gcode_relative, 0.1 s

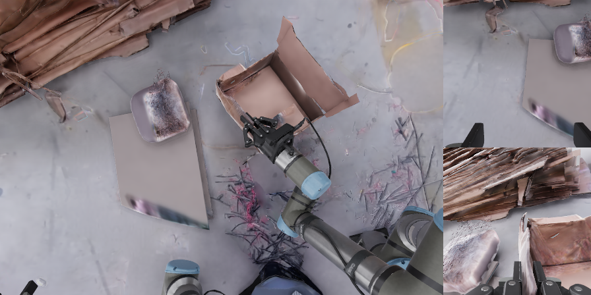R 599 -52 217, 82 42 -39, 30 -89 -34, 15. L 350 543 546, 45 -2 -89, 1 -100 2, 88. Camera 511 -35 1110, 2 9 -100, -27 -96 -10

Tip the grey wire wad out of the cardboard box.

T1 G91 G1 X-0.3 Y-0.8 Z-1.6 A-0.7 B-0.1 C0.2 S0.0
